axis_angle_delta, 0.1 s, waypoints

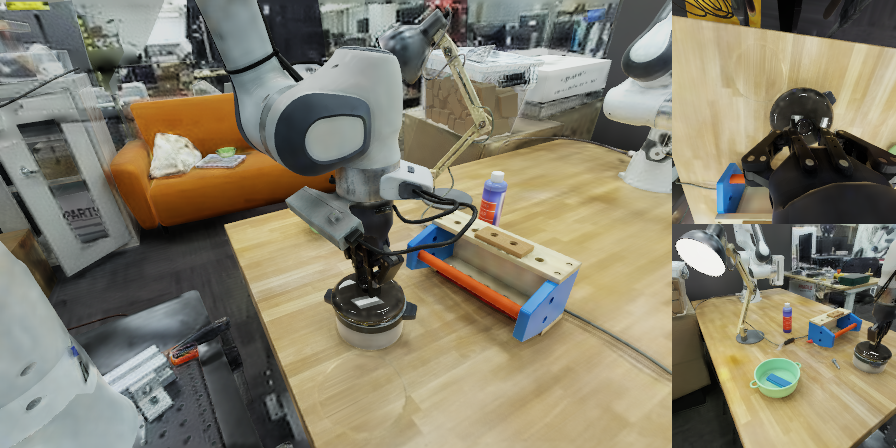R 422 16 96, 1 1 -100, -1 100 1, 31. Camera 160 -330 457, 45 75 -49, 84 -54 -5

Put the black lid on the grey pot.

position: 0.2 0.0 -0.5; rotation: -0.18 0.16 -0.97 0.8; gripper: 6.0
